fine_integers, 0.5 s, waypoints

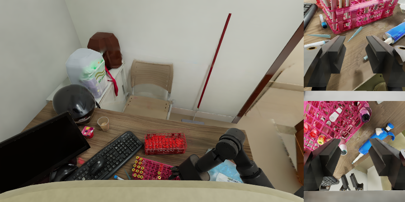R 289 -105 140, -6 35 -93, -91 -40 -9, 42. L 228 125 72, 62 -61 -49, -70 -71 0, 30. Base. Camera 120 -2 865, 68 0 -73, 0 -100 1
28886,-10470,13990,-23979,15413,3521,4164,22759,12515,7167,22446,-9258,13087,2954,0,0,0

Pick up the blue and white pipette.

22314,-4533,12575,-18391,20029,4817,5238,22775,12519,7186,22439,-9266,13082,3154,-2,2,-22
